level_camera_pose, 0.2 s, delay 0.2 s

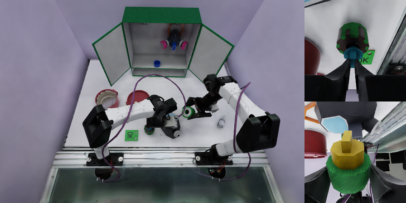R 189 687 318, -48 86 -18, 27 -5 -96, 62. L -18 758 268, 0 100 0, 0 0 -100, 9. Camera 850, 0 87 49, 100 0 0
R547672330452586482527495404062 L496690317500600500500500400009

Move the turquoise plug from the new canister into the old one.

R547672330452586482528495404021 L496690317500600499501499400000
